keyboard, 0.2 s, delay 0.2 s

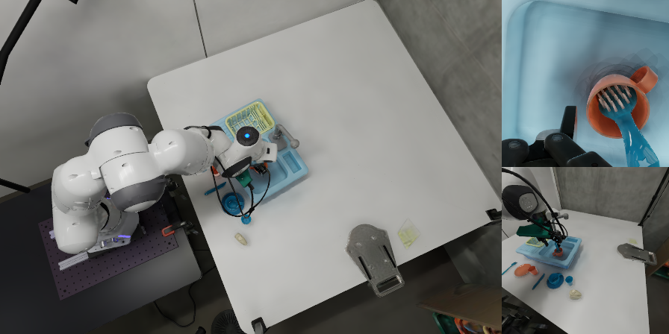R 16 1303 376, 7 100 2, -65 3 76, 77. Camera 1449, 0 96 27, 100 0 0

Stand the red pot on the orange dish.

> x1
